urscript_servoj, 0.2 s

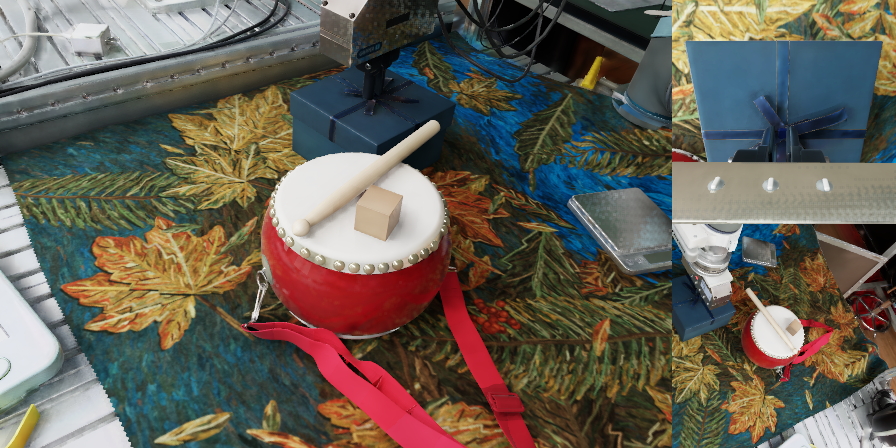R joints -34 -92 109 -107 -90 47, 436 -161 102, 0 0 -100, -99 -17 0, 9. Camera 850 320 445, -45 -59 -67, -82 56 6
servoj([-0.5919, -1.6134, 1.9094, -1.8632, -1.5773, 0.8140])
rq_move(233)

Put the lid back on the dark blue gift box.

servoj([-0.5912, -1.6100, 1.9200, -1.8770, -1.5785, 0.8138])
rq_move(255)
